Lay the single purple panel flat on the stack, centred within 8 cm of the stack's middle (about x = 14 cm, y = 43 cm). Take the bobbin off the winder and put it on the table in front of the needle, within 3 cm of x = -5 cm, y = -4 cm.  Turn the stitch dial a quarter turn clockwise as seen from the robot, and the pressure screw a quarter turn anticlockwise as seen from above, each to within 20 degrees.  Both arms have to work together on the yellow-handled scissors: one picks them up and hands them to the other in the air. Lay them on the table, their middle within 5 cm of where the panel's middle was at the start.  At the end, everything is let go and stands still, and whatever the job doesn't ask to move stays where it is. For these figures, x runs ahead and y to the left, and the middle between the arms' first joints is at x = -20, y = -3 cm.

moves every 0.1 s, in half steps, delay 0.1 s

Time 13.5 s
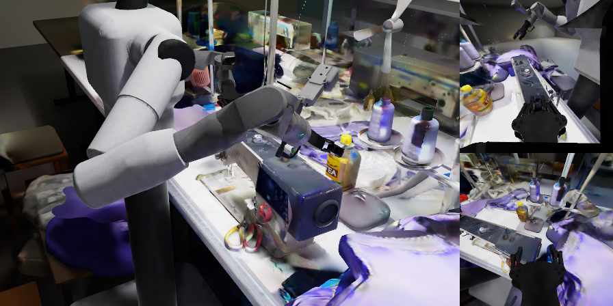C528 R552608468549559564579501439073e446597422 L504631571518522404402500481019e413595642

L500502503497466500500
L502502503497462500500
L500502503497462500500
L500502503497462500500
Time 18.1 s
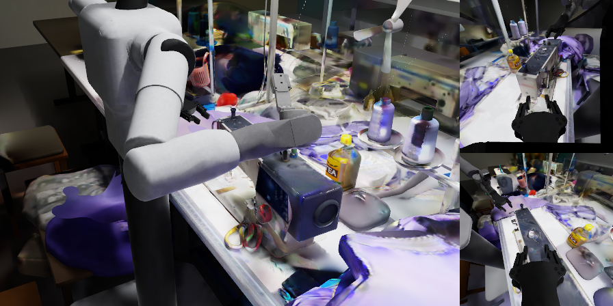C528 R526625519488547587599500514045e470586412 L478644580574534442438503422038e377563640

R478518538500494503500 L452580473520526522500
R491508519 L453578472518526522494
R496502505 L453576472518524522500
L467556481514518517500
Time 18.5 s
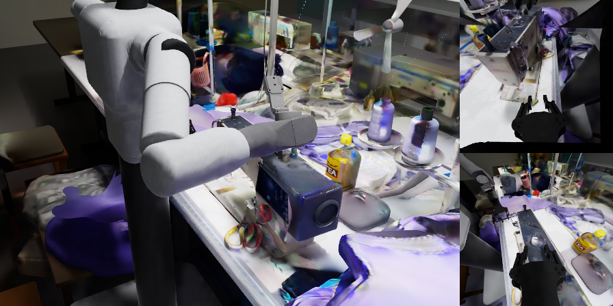C528 R522628526484547587598500518045e477585412 L467662574554554436423502436030e378568640

L478536486510512510500
L491516494505506504500
L498502497
hold
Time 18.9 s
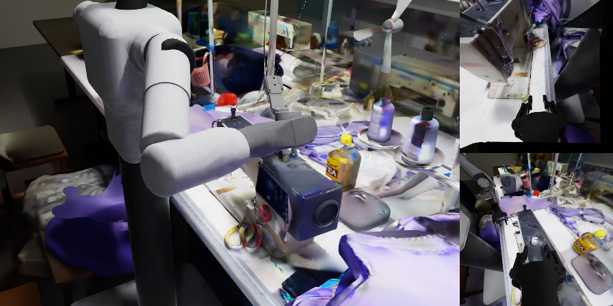C528 R522628526484547587598500518045e477585412 L463668572546561435418500442029e379572640

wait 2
R497502507
R496506512
R494512523
R493518532
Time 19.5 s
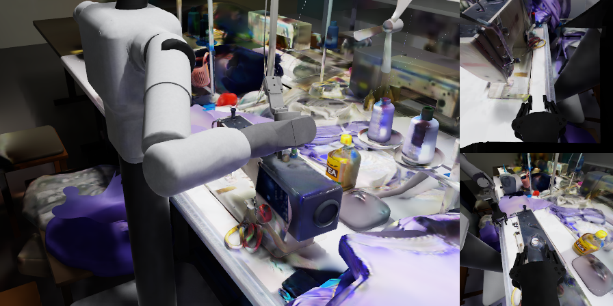C528 R522629528485547587598500517045e479585412 L463668572546561435418500442029e379572640

R491518536500498500492
R491518536500498500492
R494514526500500500494
R497510517
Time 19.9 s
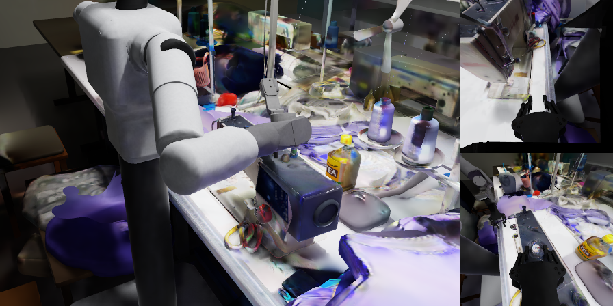C528 R520632534484547587598500518037e485584413 L463668572546561435418500442029e379572640

R499506508500500500473
R501502502500500500474
R502502499499500498484
R500502500500500500489
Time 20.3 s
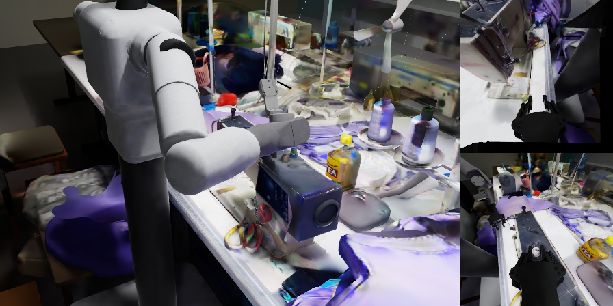C528 R520633536484547587598500518021e486585414 L463668572546561435418500442029e379572640

R502502499500500500489
R502502499500500500489
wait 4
R500496500
R500488500
R492472499506498501490
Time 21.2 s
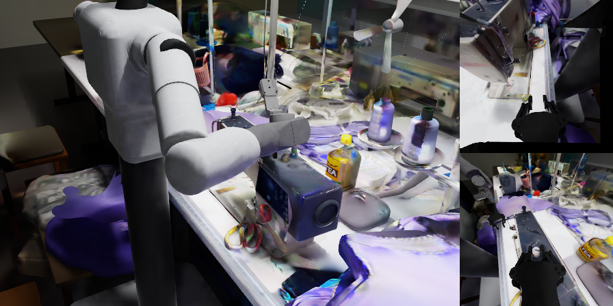C528 R520633536484547587598500518021e486585414 L463668572546561435418500442029e379572640

R484462499511498502490
R444472493522494507490
R409480493532492507490
R391510491527496508490
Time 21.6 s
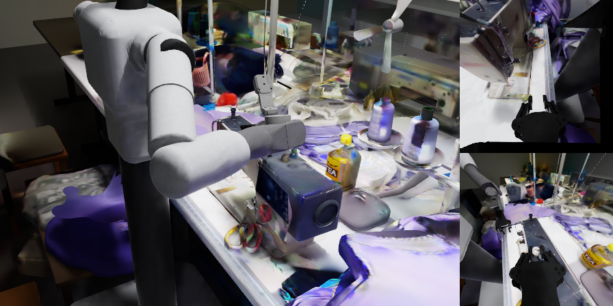C528 R513627535480536591598499522021e478586413 L463668572546561435418500442029e379572640

R386526494523498508490
R392552502509506506490
R405574510497512502490
R415582518493512505490
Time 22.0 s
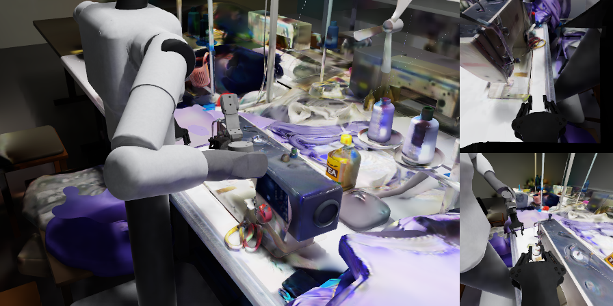C528 R492637534481526595598498521021e461588413 L463668572546561435418500442029e379572640

R427590522491512504490
R448600527488510501490
R462604534487508499490
R479610539486506500490e468568552
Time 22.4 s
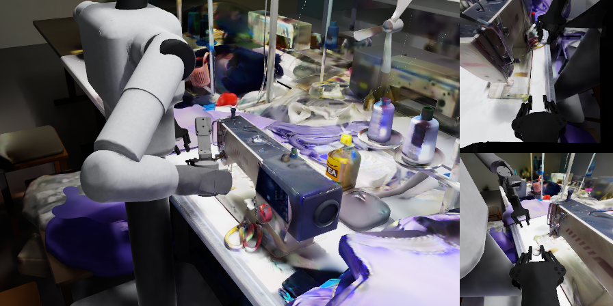C528 R478658539487535593599499514021e451594418 L463668572546561435418500442029e379572640

R485612542484506501490e472572558
R493602539487506499490
R496590532489506498490
R499566520494504499490
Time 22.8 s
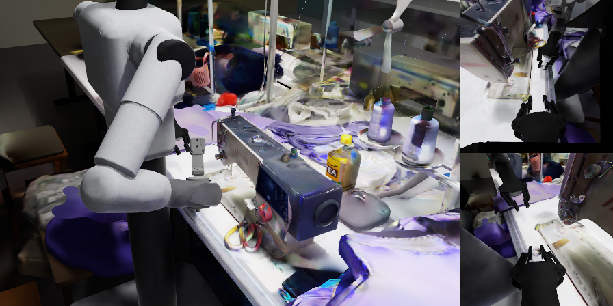C528 R474681545491546589599500510021e447606428 L463668572546561435418500442029e379572640

R501544512
R503530505
R505520504
R505506504500500500523
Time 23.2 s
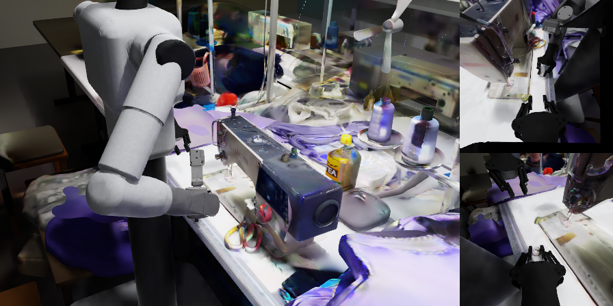C528 R474690547491547588600500510021e447611433 L463668572546561435418500442029e379572640

R504500502500500500523
R502496503502500499517
R502496503
R502496503
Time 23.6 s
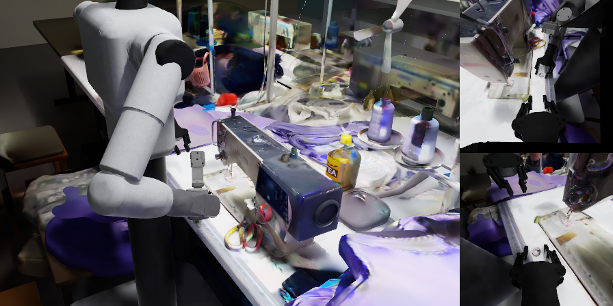C528 R474691547491547588600500510043e447612433 L463668572546561435418500442029e379572640

R501498502
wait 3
R502486496
R503476490
R510460466500508497500
R518450446500514493500
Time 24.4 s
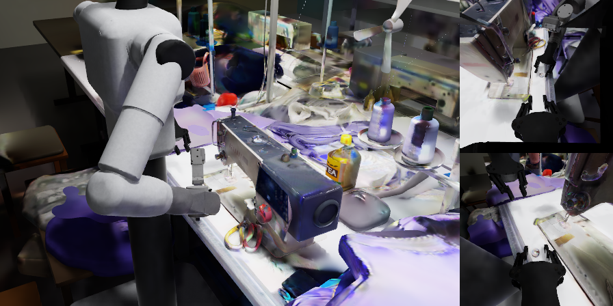C528 R475687546493546588600499508043e446609431 L463668572546561435418500442029e379572640

R528452417502526486511
R538456400506536481511
R533464387503538481514
R536466384504538478509
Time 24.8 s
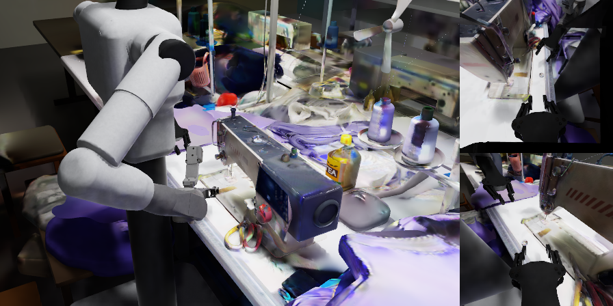C528 R483676530518541589598486487055e438594424 L463668572546561435418500442029e379572640

R539468388504540478513
R541474388502542479510e434450524
R545478397496540473508e428466543
R552482403488542469500
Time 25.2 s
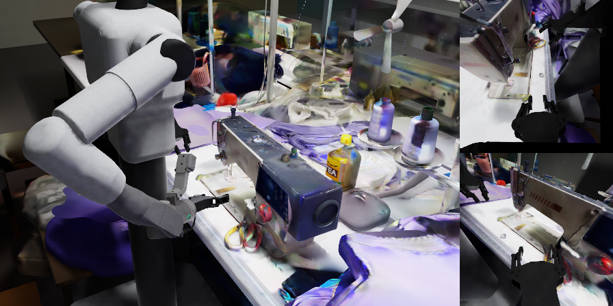C528 R493668508550531581586470459069e426582426 L463668572546561435418500442029e379572640

R555482411484542467500
R556486417479542463500
R560488422479542463500
R562486425480542465500
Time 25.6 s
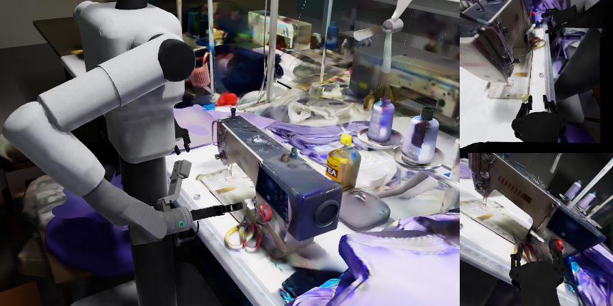C528 R504664491578523558559444442072e414581438 L463668572546561435418500442029e379572640

R546490443484530474500e502524513
R531494461489520481500e517516483
R511500488494506492500
R503504498
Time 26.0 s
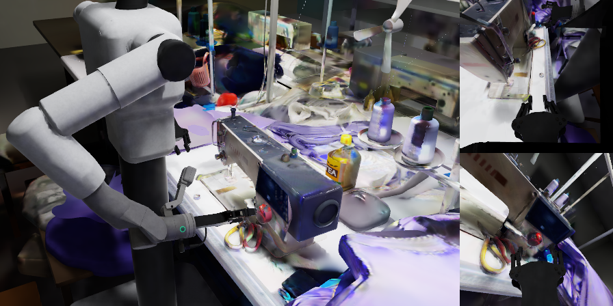C528 R513662480591512539536429439072e412586443 L463668572546561435418500442029e379572640

hold
hold
R510504503
R520506508
R539506517e529520472
